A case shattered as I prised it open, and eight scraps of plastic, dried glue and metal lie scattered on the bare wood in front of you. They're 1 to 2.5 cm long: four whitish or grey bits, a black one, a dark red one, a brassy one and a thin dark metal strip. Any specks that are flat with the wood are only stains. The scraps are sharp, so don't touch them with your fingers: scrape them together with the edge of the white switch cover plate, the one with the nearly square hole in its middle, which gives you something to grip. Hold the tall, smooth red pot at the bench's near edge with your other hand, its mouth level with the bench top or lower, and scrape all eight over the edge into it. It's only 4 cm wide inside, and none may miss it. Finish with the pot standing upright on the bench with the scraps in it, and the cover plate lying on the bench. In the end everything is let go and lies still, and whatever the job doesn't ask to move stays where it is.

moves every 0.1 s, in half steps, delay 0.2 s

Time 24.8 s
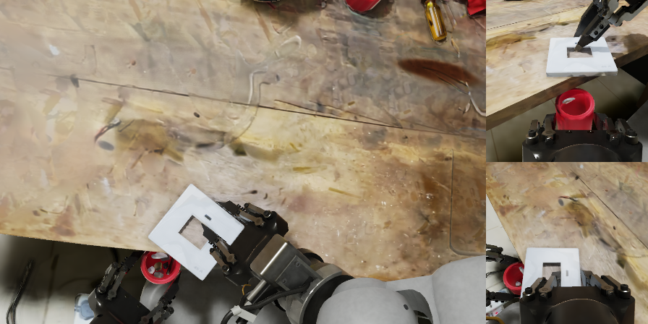C581 R515710255458582539561494579030e630617240 L502729239548564559578500437054e454619129

R495502492 L492498505
R495502492 L493498505
R497500494 L495498506
R498500496 L495498506
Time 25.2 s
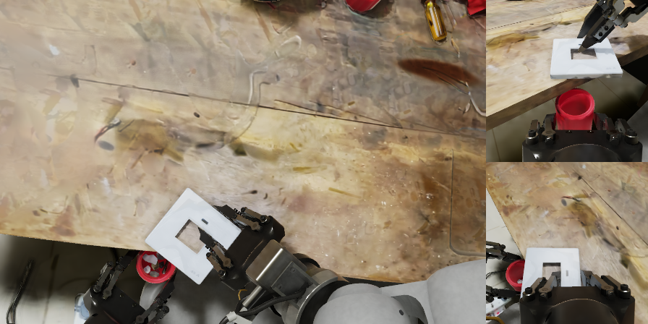C581 R514710254458582539561494579030e629618240 L500729239548564559578500437054e454619129

R498502496 L497496506
L497496506
L498498504
hold
hold
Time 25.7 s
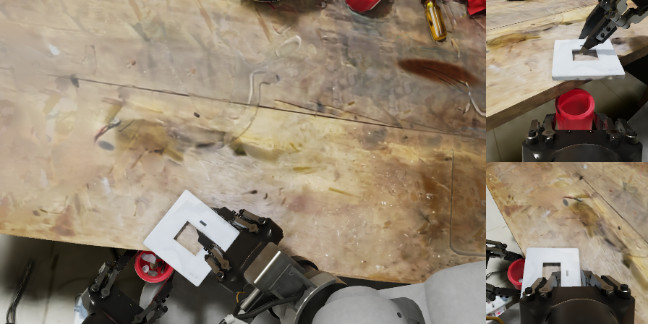C581 R514710253458582539561494579030e629618240 L500729240548564560578500437054e454618129

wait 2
R506494503 L497500486
R514486505 L495500469
R537482517 L493498447
R553478533 L495492439
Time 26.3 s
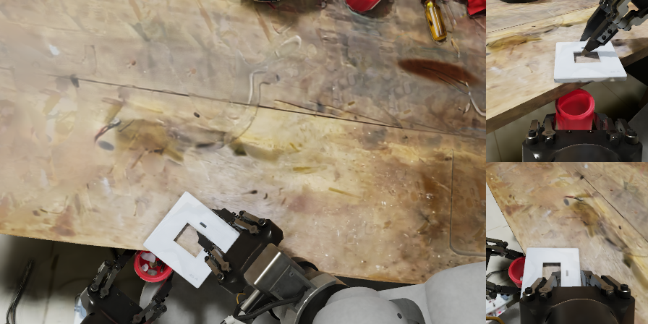C581 R515710252458582538561495579030e631617240 L499729238548564560578500437054e453617128

R565484542 L498470460
R563486542 L500448482
R555490537 L500444498
R543490532 L502438496
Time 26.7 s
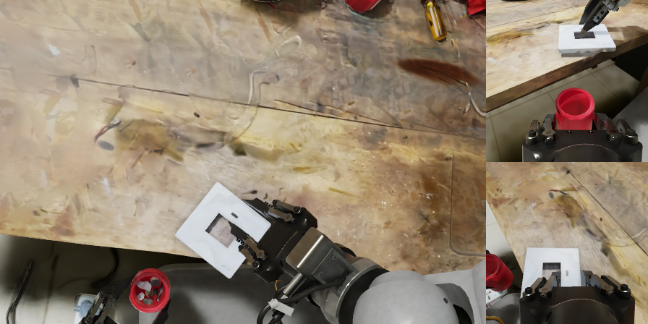C581 R527709258458583537561495579030e640612240 L498723231548564560578500437054e451610123

R538490527 L502432496
R538490529 L502422498
R526490524 L502446498
R516496520 L502446498
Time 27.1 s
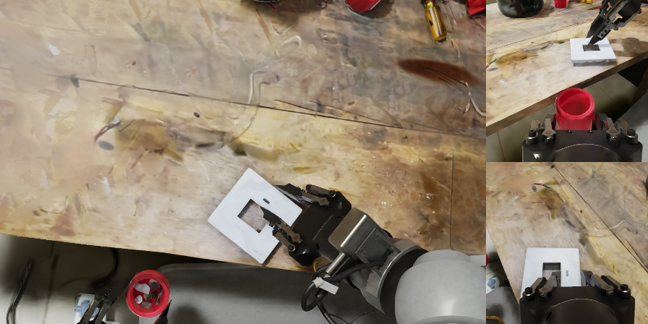C581 R536709262458583538561495579030e647607239 L498710231548564560578500437054e448602120

R511502515 L500436498
R513504517 L502436500
R507504515 L506456519e499488494
R501504512 L507470537e499514508
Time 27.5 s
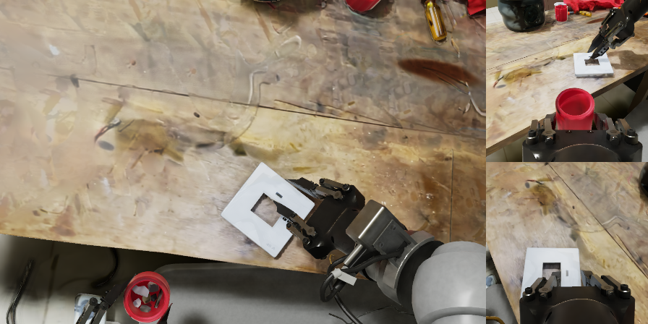C581 R539710263458583538561495579030e650605238 L498699231548564560578500437054e446596118

R499500510 L511478563
R499498508 L511490575
R499498506 L513496575
R499498506e501506494 L508500547
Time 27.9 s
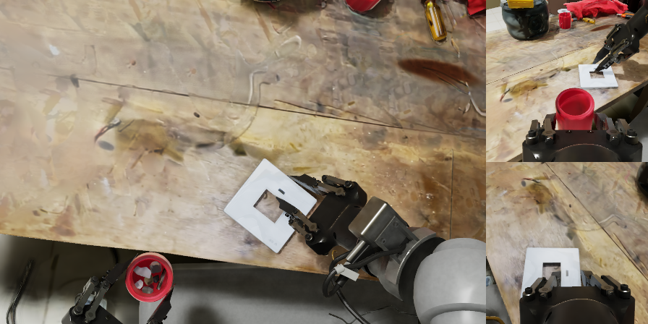C581 R539710264458582538561495579030e650605238 L500695241548564560578500437054e445598121

R499498506 L507502539
R499498506 L507508537
R501498506 L506504541
R501498506 L508504529
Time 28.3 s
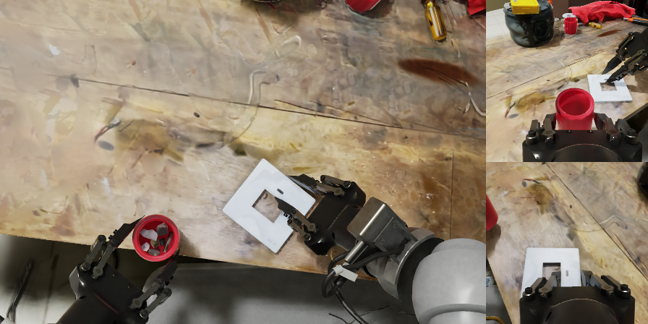C581 R539710264458582538561494579030e650606238 L501695251548564560578500437054e444606127

R501498506 L505512514
R501498506 L503518506
R502498504 L502520502
L504516504
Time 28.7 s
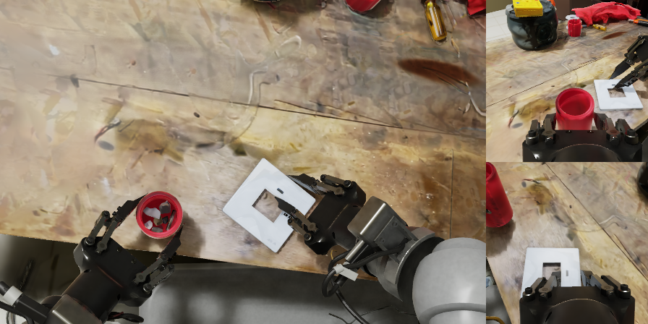C581 R539710264458582538561494579030e650606238 L501697255548564560578500437054e444610130

L504512502
L502512500
L502514498
L502514498
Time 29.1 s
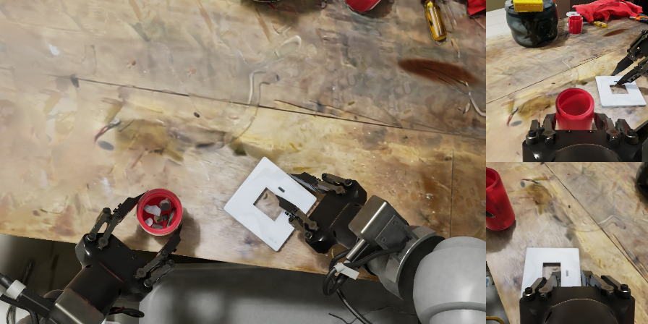C581 R539710264458582539561494579030e650606238 L501699256548564560578500437054e445611131

L504510498
L502506498
L502502498
hold
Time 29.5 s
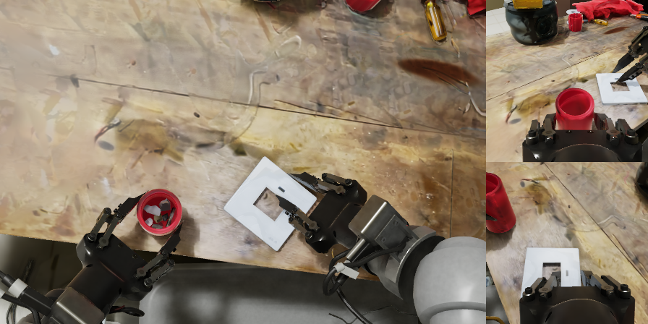C581 R539710264458582539561494579030e650606238 L501701256548564560578500437054e445612132

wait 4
R500500500500500500516 L502502498498500500534
R500500500500500500516 L500500498498500500534
R500500500500500500514 L500498500500500500531
R500500500500500500505 L500500500500500500513
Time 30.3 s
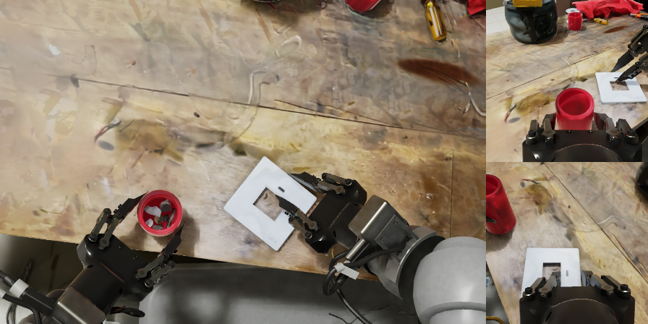C581 R539710264458582539561494579040e650606238 L502701255548565559578500437074e445612132

hold
hold
hold
hold
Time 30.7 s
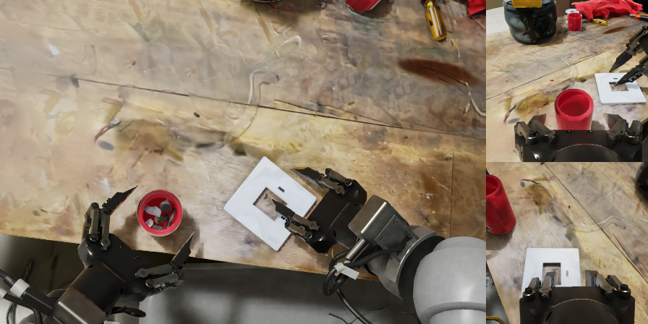C581 R539710264458582539561494579044e651605237 L502701255548564559578500437087e445612131

R502492498 L494492495
R504484496 L491484489
R509464491 L480464476
R511448487 L473446464
R511440485 L469438459
R511438485 L469438459
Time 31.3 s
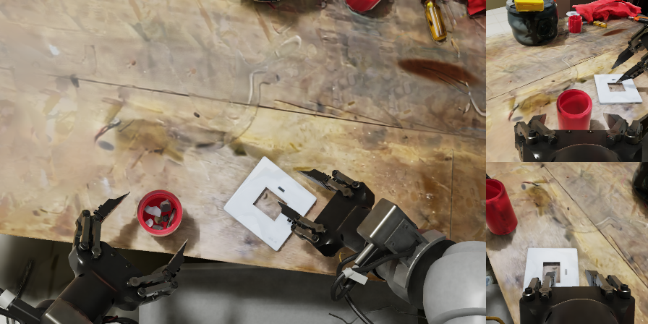C581 R541704263458582539561494579044e654603237 L498695251548564559578500437087e443606128

R507454487 L477456470
R503470490 L484472480
R501488494 L495486490
R500496500 L498494496
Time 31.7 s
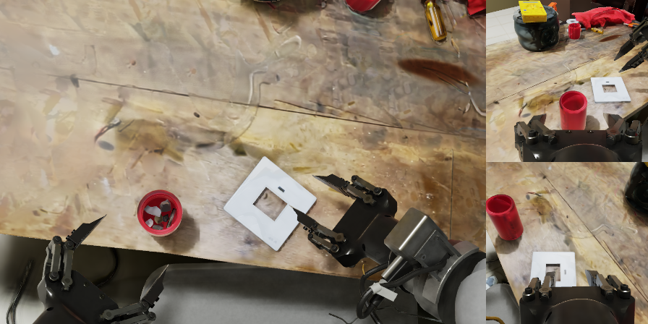C581 R543696261458582539561494579044e658599236 L494686246548565559578500437087e441596123

hold
hold
hold
hold
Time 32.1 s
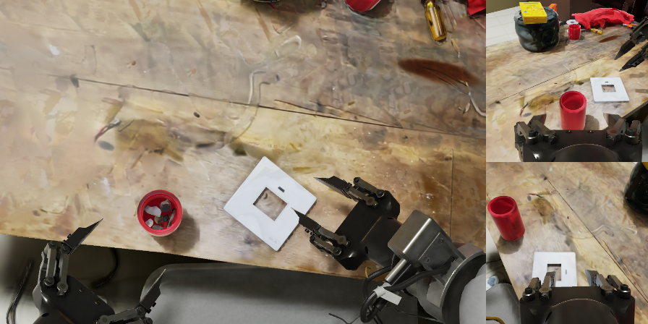C581 R543695260458582539561494579044e658599235 L493685245548565559578500437087e441594122

hold
hold
hold
hold
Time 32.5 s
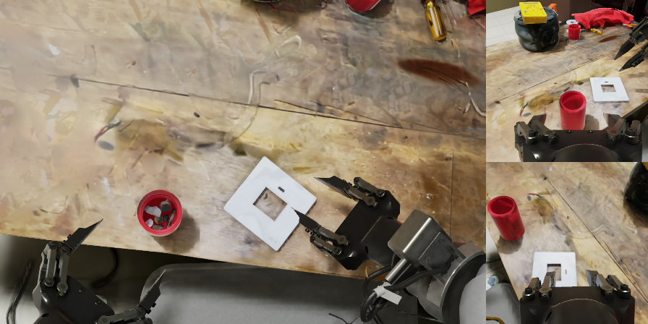C581 R543695260458582539561494579044e658598236 L493685245548565559578500437087e441594122

hold
hold
hold
hold
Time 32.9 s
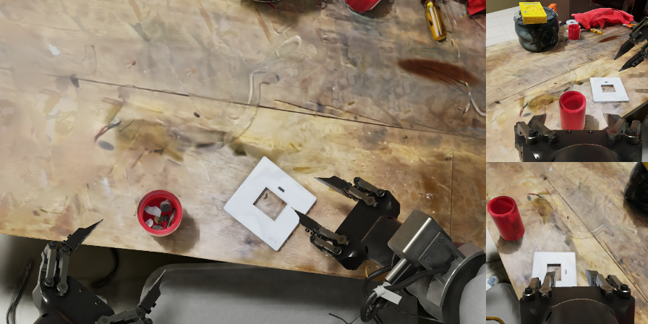C581 R543695260458582539561494579044e658598236 L493685245548565559578500437087e441594122

hold
hold
hold
hold
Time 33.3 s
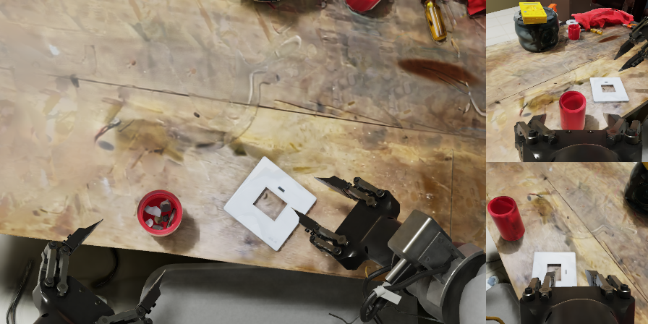C581 R543695260458582539561494579044e658598236 L493685245548565559578500437087e441594122

done
